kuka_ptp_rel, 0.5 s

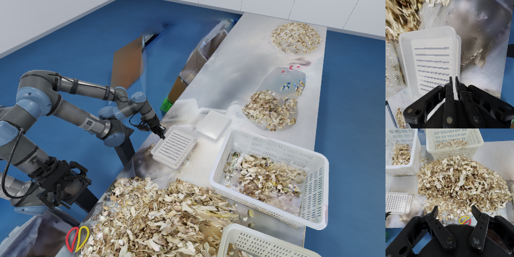R joints -73 -55 -111 -77 83 15, 373 -274 417, 47 0 -88, -3 -100 -1, 87. L joints -43 -59 -155 -41 72 139, 340 263 91, 39 -3 -92, -92 8 -39, 9. Camera 837 -349 1102, -27 58 -77, 90 43 0

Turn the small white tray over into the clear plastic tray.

L: PTP_REL {A1 -1.81, A2 -7.62, A3 -1.74, A4 8.48, A5 1.95, A6 -1.53}
L: GRIP(0.0)
